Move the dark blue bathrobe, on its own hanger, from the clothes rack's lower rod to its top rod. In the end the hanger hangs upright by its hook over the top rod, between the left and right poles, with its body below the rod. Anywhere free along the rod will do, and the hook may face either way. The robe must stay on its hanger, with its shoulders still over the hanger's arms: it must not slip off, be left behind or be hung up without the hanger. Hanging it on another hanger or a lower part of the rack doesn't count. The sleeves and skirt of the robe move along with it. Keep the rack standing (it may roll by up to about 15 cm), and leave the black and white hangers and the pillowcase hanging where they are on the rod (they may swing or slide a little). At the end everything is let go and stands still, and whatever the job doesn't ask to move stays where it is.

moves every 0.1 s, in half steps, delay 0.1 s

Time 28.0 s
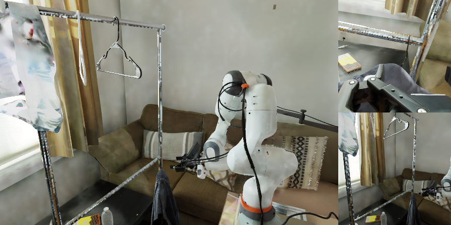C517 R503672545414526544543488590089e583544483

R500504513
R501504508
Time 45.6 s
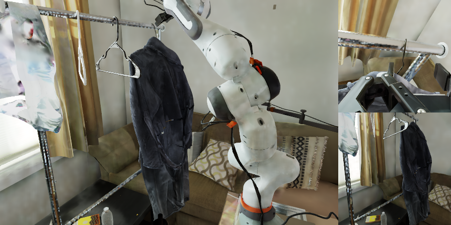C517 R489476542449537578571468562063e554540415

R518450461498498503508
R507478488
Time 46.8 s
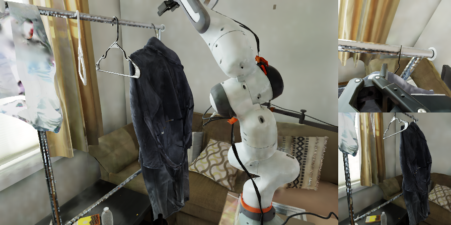C517 R493466534448536577571468563080e557538416

hold
hold
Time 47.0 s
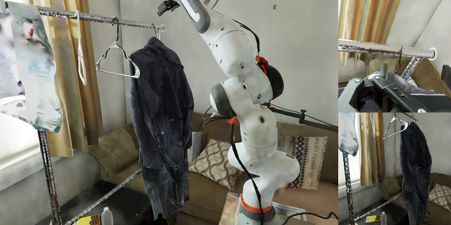C517 R493466533448537577571469563080e557538416

hold
hold
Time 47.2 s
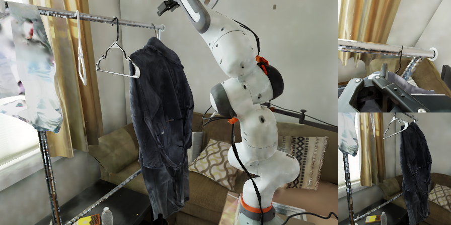C517 R493466533448537577571469563080e557538416

hold
hold
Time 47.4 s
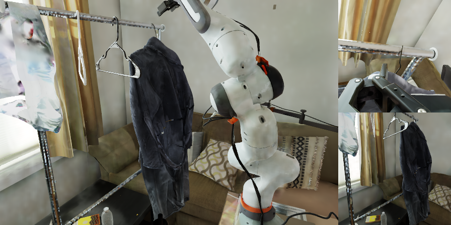C517 R493466533448537577571469563080e557538416

hold
hold
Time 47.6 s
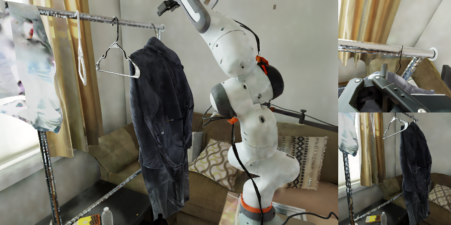C517 R493466533448537577571469563080e557538416

hold
hold
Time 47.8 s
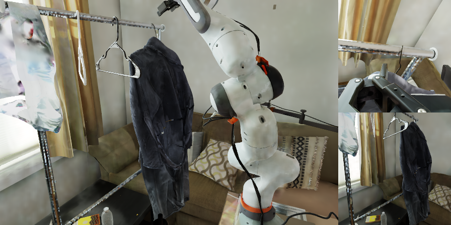C517 R493466533448537577571469563080e557538416

hold
hold
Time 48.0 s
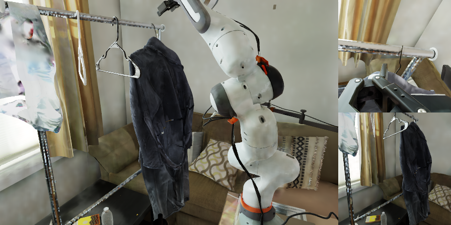C517 R493466533448537577571469563080e557538416

hold
hold
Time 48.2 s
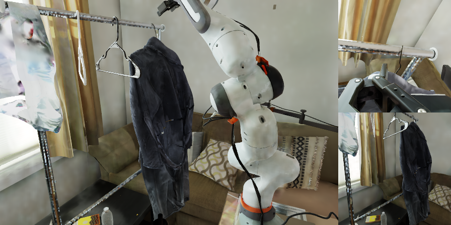C517 R493466533448537577571469563080e557538416

done
